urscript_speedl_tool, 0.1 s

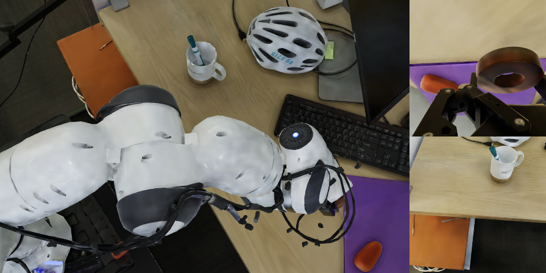R 345 1086 265, 46 87 -15, 23 5 97, 75. Camera 1167, 0 93 37, 100 0 0

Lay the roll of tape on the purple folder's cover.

speedl(in_tool([-0.109, -0.026, 0.094, -0.01, -0.14, 0.10]), a=5)
rq_move(154)
